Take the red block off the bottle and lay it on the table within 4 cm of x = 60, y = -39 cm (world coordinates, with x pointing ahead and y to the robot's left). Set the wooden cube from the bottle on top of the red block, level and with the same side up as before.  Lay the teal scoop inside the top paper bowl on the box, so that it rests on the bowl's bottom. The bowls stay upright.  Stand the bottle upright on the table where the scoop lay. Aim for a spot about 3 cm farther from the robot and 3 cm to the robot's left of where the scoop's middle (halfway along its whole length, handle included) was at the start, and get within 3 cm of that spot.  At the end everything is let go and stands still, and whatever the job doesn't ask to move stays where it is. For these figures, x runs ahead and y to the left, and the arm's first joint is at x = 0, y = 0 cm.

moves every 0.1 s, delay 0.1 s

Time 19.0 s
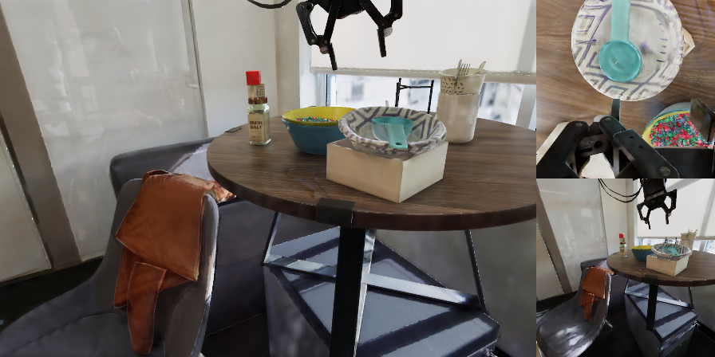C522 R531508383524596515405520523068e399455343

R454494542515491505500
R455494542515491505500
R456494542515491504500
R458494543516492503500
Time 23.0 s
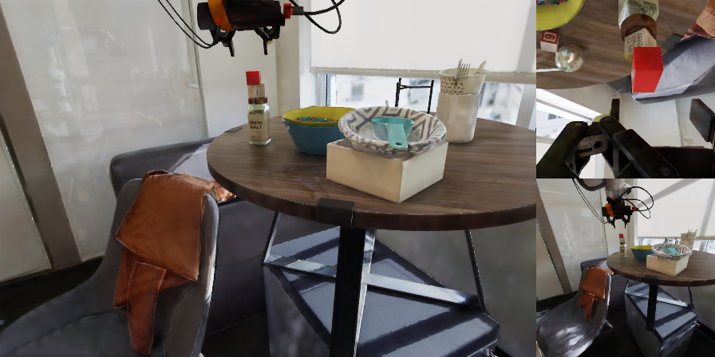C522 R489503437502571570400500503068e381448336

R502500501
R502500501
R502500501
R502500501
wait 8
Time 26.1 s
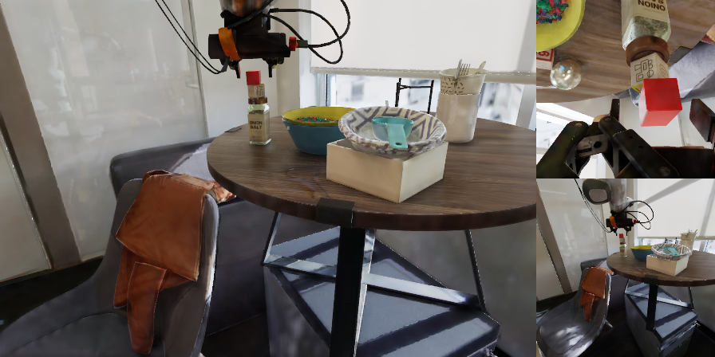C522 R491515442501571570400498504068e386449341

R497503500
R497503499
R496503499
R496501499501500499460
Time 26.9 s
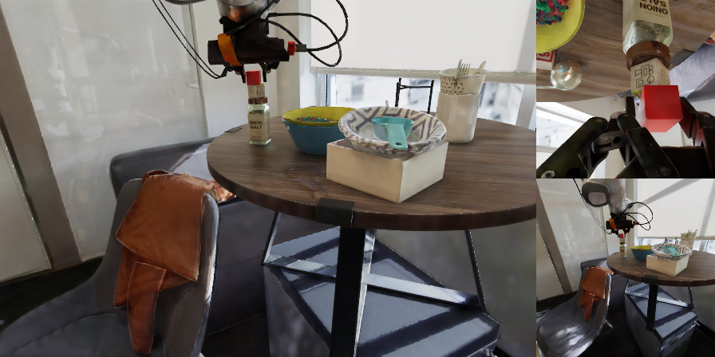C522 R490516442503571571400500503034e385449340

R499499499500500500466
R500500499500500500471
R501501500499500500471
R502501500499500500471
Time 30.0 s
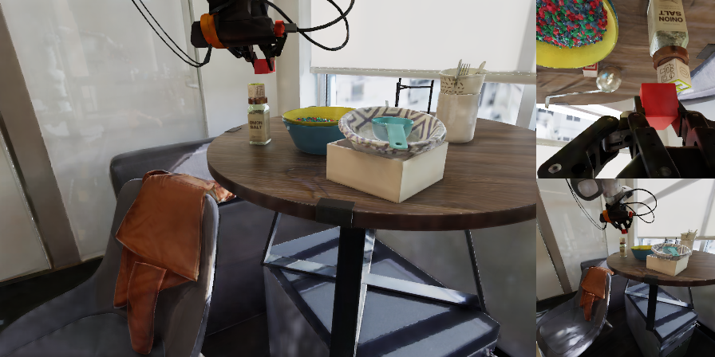C522 R498511427524571566406500534029e378447332

R500518449500528500490
R501519450500528500490
R501520451500528499490
R502521452500528499490
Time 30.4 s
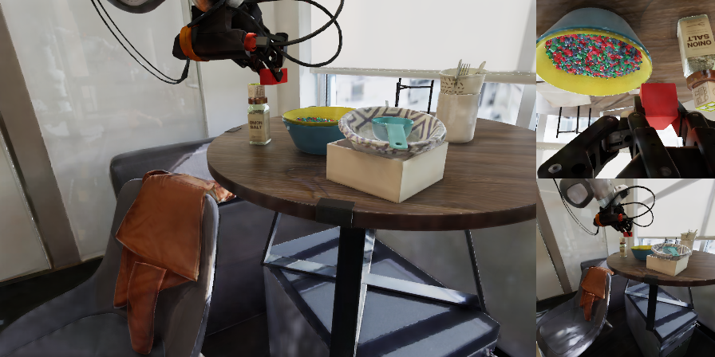C522 R501515415539571558417500557029e374446328

R503523453500528499490
R505524453500528499490
R506526455500528499490
R508527456500528499490
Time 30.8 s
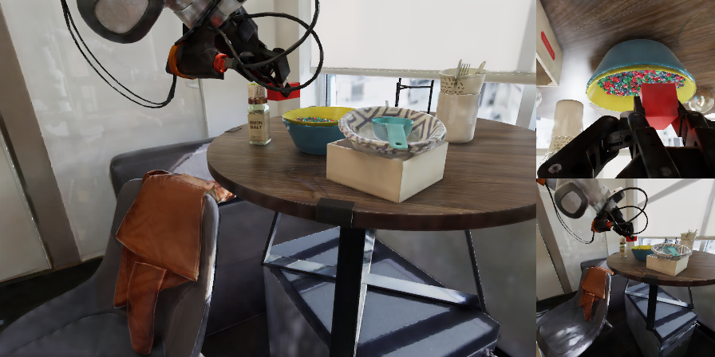C522 R506522402556571542440500580029e371446328

R510530462500528499490
R511531468500526499490
R510529476501521499490
R509528483501517499490
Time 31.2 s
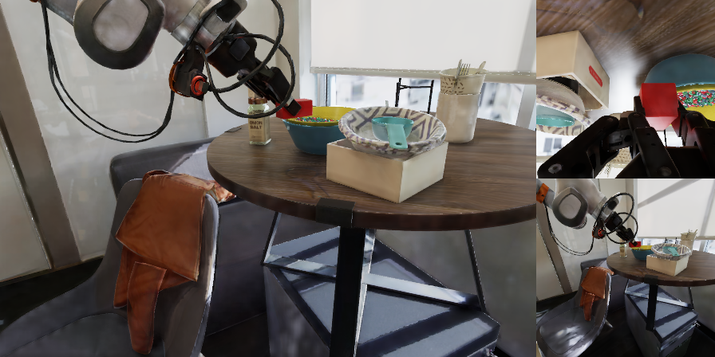C522 R509529393565571526462501593029e371446333

R508524488501514499490
R507521492501512500490
R507516495501510500490
R508512497501508500490
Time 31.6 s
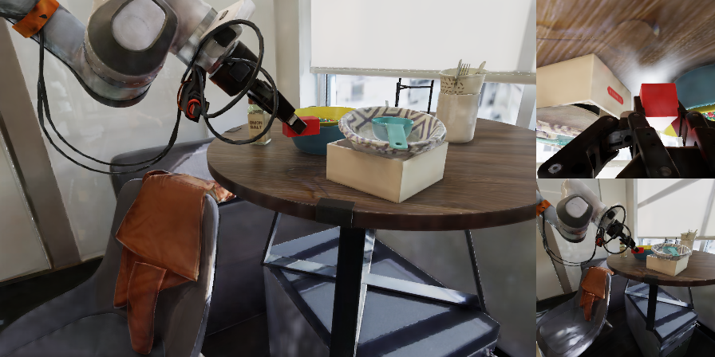C522 R511535390568571517475501597029e374447337

R507509498501506500490
R506510497500504500490
R505511497
R505513497
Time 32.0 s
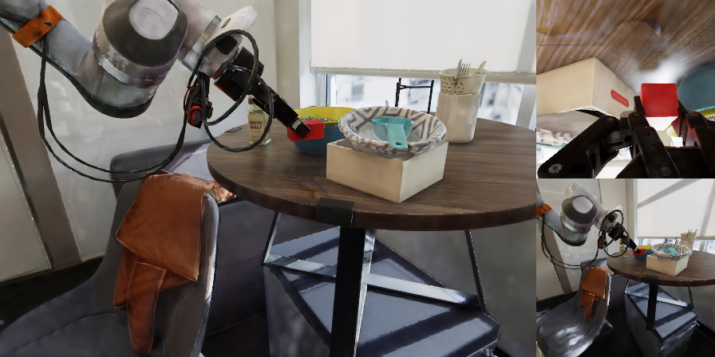C522 R513536391570570515480500598029e376447339

R504512498
R503510498
R501508498
R500507498
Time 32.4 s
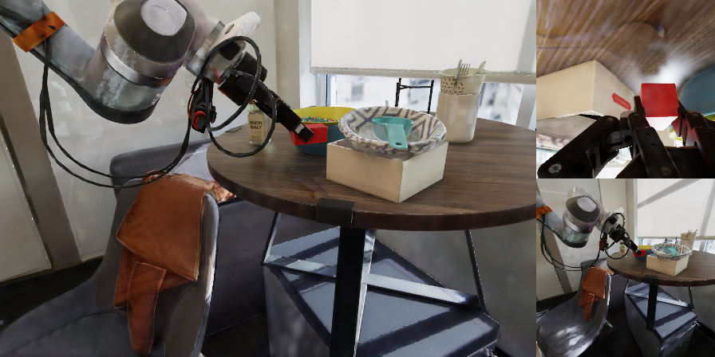C522 R515538390570570514480500598029e378448340

R499507498
R498507498
R498506497
R499505497
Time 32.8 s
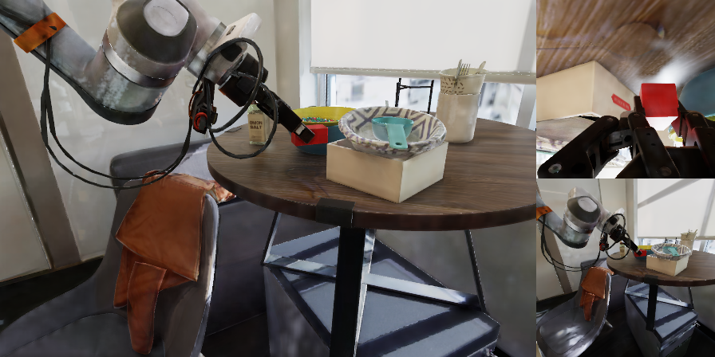C522 R515538390570570514480500598029e379448339

R498504498
R498504498
R498503499
R498502499
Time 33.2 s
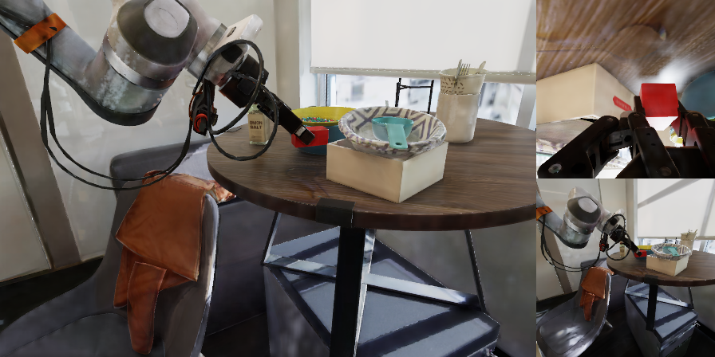C522 R515539390569571514480500598029e379448339

R499501499
hold
hold
hold
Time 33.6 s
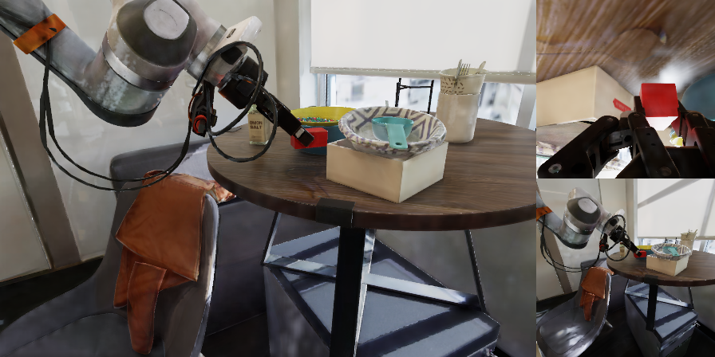C522 R514539390569571514480500598029e380448339

R502506500
R505508500
R509511501
R512507501
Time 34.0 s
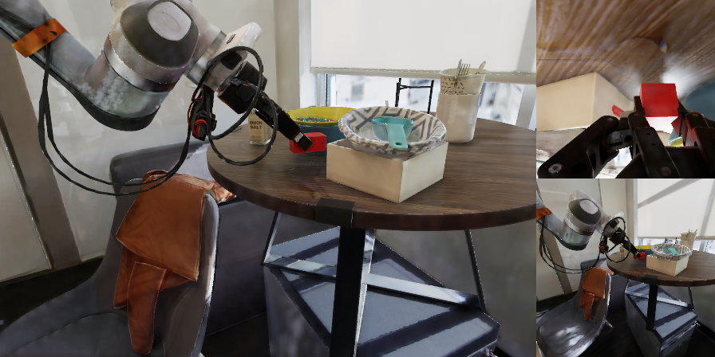C522 R514543390569572513479502598029e381448340

R513503502503501499490e509504513
R513505504503501499490
R512507504
R512510504
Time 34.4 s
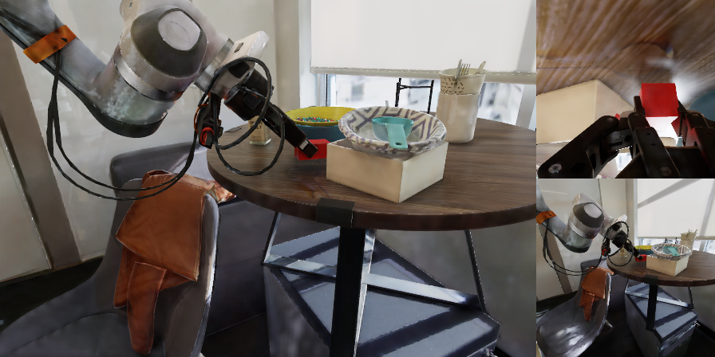C522 R516545390568572514480500598029e384449341

R510508503
R510507503
R511505503
R511504503
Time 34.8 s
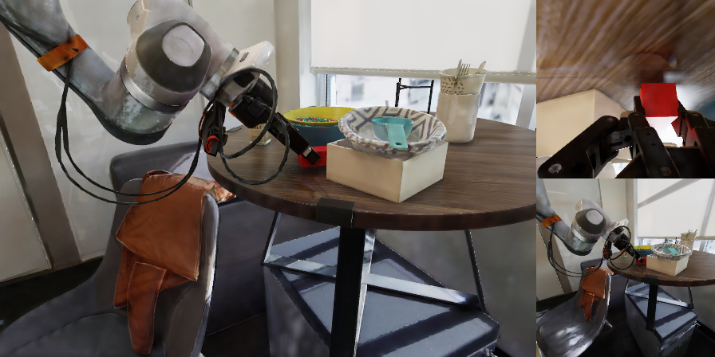C522 R518549390568572513480500598029e385450346

R511504503
R511504503
R510502503
R508500503
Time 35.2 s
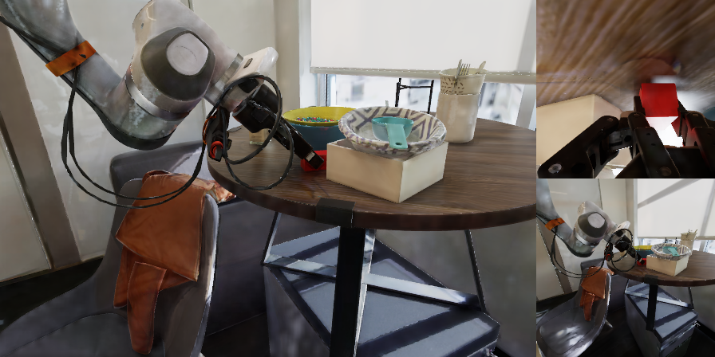C522 R519550390568572513480500598029e387451348

R506500503
R505500503
R504500503
R504500502
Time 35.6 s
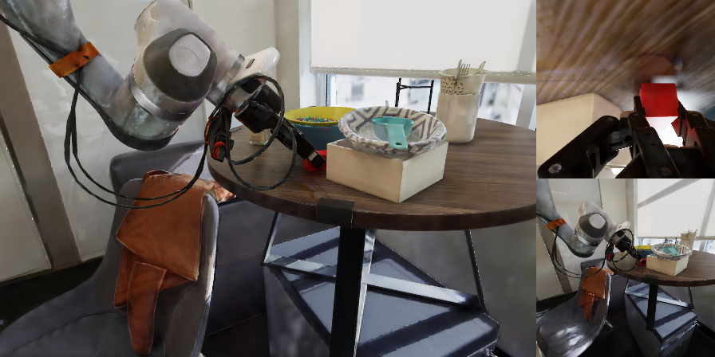C522 R520550391568572513480500598029e387452348

R504500502
R503500501
R502500501500500499514
R501500500500500499512
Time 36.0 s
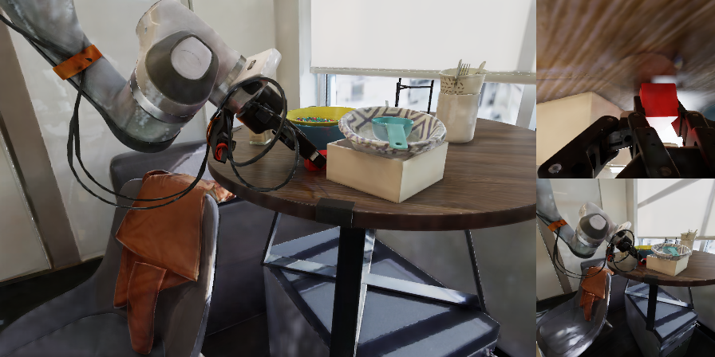C522 R521550391569571514480500598029e388452350

R500500500500500500512
R500499500500500500505
R500498499
R500498500
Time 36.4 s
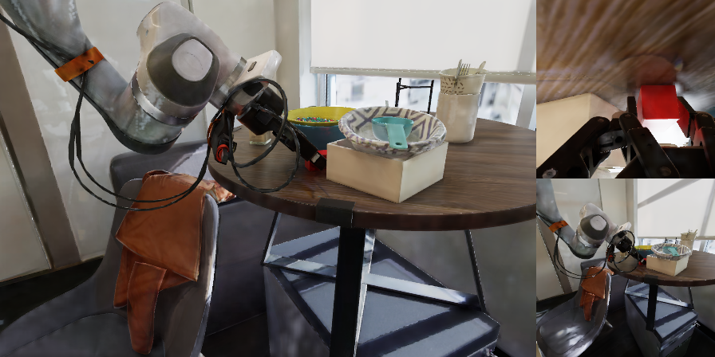C522 R521551391569571514480501598041e388453350

R499498499
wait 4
R498499501
R498499501
R498499501
R498499501
R498500501
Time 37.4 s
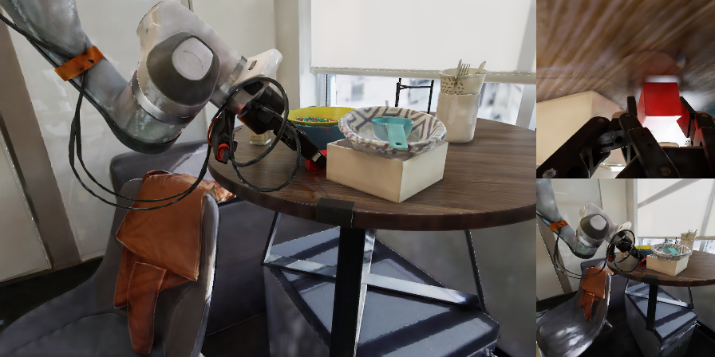C522 R521550391569571514480500598041e388452350

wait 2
R499501499
R499502499
R499502499
R499501499
R499501499
R499501499
R499501499
hold
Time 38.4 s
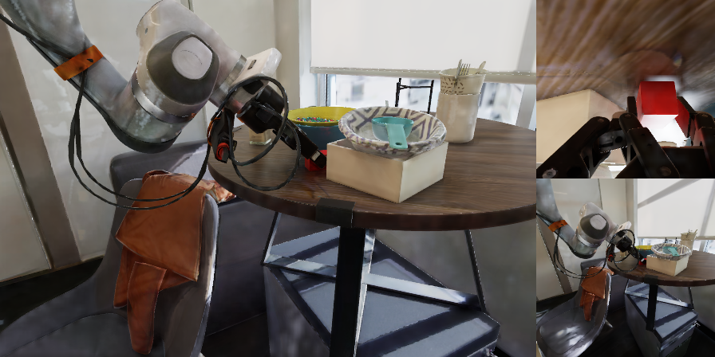C522 R521550391569571514480500598041e387452349

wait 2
R491485498
R486473497
R483472498
R483476501
R485483502
